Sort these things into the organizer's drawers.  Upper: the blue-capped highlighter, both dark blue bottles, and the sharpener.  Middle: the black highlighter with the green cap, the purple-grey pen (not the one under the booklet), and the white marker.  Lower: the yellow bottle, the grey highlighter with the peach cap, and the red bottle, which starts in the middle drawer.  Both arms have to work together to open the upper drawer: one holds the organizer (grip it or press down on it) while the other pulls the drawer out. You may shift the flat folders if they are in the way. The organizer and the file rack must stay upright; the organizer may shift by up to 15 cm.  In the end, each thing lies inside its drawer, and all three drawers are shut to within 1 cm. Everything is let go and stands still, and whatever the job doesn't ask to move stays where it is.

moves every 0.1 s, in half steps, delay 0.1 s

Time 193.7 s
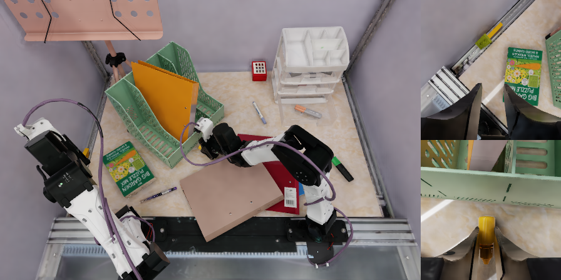C560 R483728373430552548559505581021 L394664330443558558572500570030

R494480519507502505490
R493484517507502505490
R494486514506502504490
R495488512505502502490
R495492507
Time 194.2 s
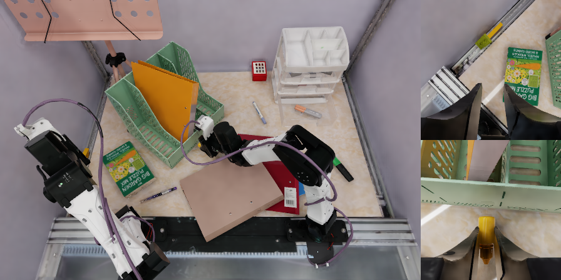C560 R483726375429549550559504580021 L394664330443558558572500570030

R495494507
R496496505
hold
R499504498
R501506497
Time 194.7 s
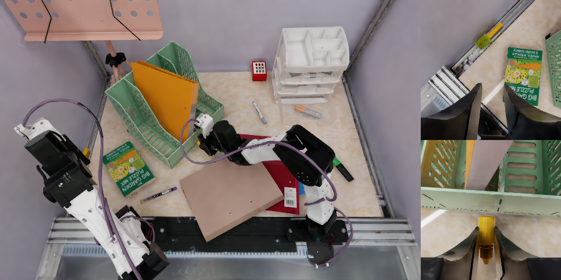C560 R482724376429548551560503580021 L394664330443558558572500570030

R501506497
R501506497
R501506497
R501506497
R501506497
R527488509500498500490
R554468522502496499490
R579460531
R593456533503494496490
R591468519500490496490
R567500495494486492490
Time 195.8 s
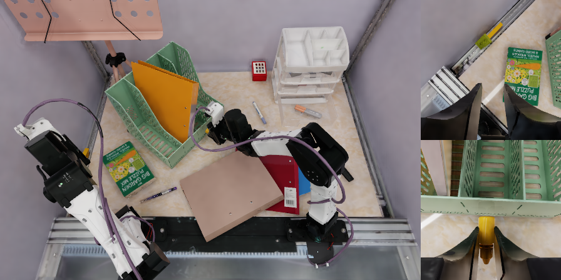C560 R493715386430543557563499578021 L394664330443558558572500570030

R568516488490486489490
R571516488488486490490
R583508495490486489490
R571502495492488493490
R567500495493486495490
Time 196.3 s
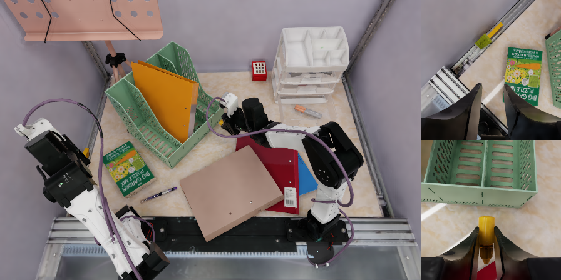C560 R507711392431545556562496579021 L394664330443558558572500570030

R563498495493484495490
R572494501491484496490
R562490502494488496490
R556478507497486499490
R551472507498484501490
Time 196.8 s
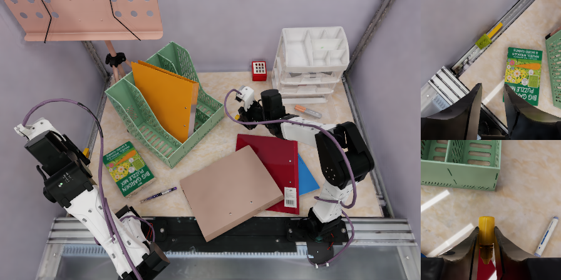C560 R521711397432549555561495579021 L394664330443558558572500570030

R561468514498484501490
R555474510498486501490
R556478509496486502490
R552486505496484500490
R562488511495484503490
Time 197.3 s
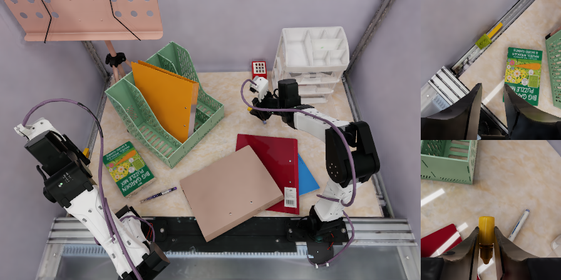C560 R534706403432548555559492580021 L394664330443558558572500570030

R554494508495486503490
R553510507490486503490
R551528503486486503490
R558536508484486504490
R552534505486488503490
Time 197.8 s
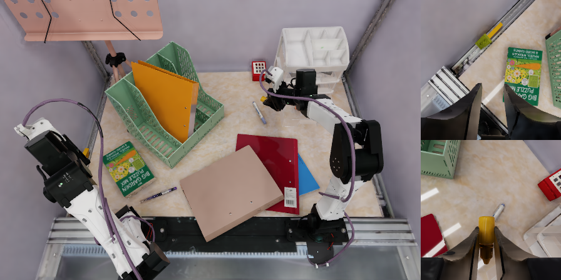C560 R547701410431547556557488581021 L394664330443558558572500570030

R552536505487488505490
R549538504488486506490
R556542509488486506490
R549540504486488507490
R545550504488486506490
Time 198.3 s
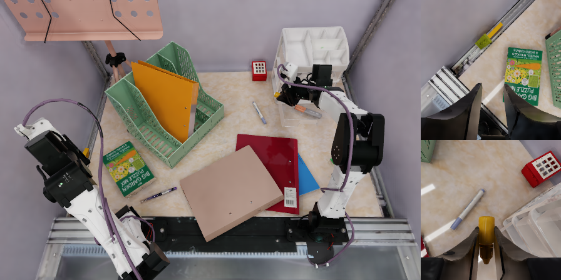C560 R562703417432549556557487581021 L394664330443558558572500570030

R536556504490484507490
R541566510491482509490
R531560500489486510490
R512566492488486508490
R490566485488484508490
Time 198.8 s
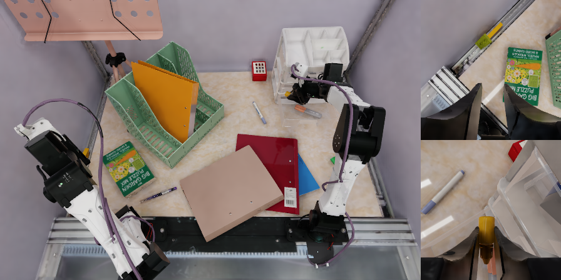C560 R574711423432550554555486582021 L394664330443558558572500570030

R480566488491484509490
R480562488489486510490
R480558483488488511490
R478546484489490513490
R479540486489490513490
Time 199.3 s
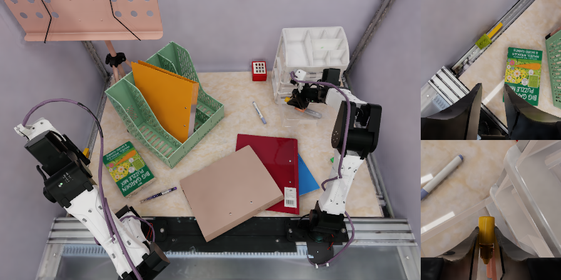C560 R575720423431552550552487584021 L394664330443558558572500570030

R477536487489490513490
R479534486489492513490
R477532482489492513490
R477534481487492514490
R477536481487492514490
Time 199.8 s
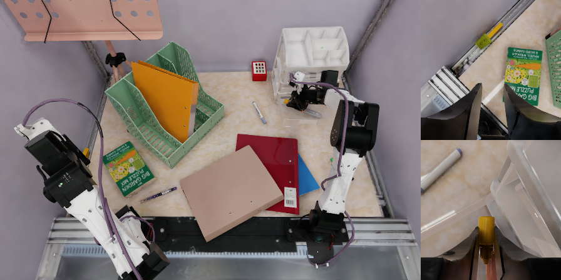C560 R575724424431553549552488585021 L394664330443558558572500570030

R478534480487492514490
R479526481489492514490
R477518482491492514490
R477516482491492514490
R477516482491492514490
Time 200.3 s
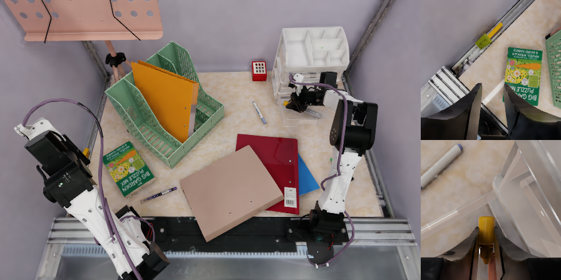C560 R574726423431554548551490585021 L394664330443558558572500570030

R477516482491492514490
R480514483492494511490
R486510485493496508490
R490504489494498505490
R495502491496498505490
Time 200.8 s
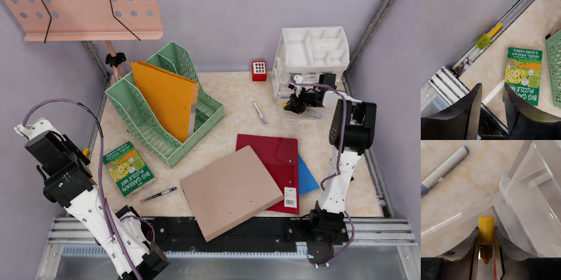C560 R573728422427551545550494587021 L394664330443558558572500570030

R498504492
R500504496
hold
hold
hold
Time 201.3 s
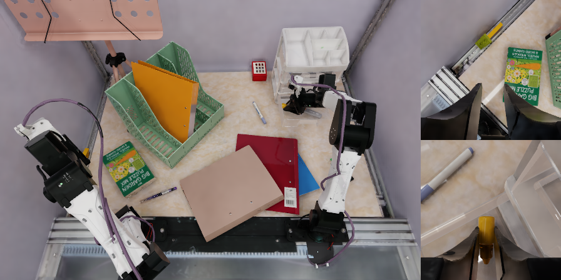C560 R572728421426551544549496587021 L394664330443558558572500570030

R503502501499500498514
R503502501499500498513
R503500501499500498511
hold
R502496504
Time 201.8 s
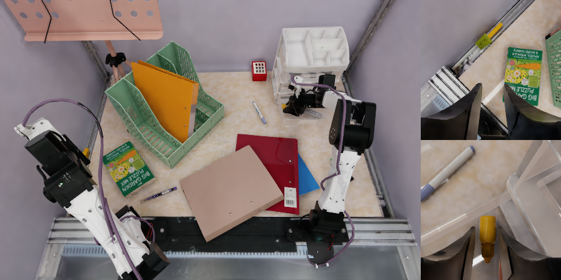C560 R572728421426551543549497587033 L394664330443558558572500570030

R502498504
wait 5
R503478501504504498500
R503456501508504498500
R506432499506510499500
R510408497506514499500
R521388489505526502500
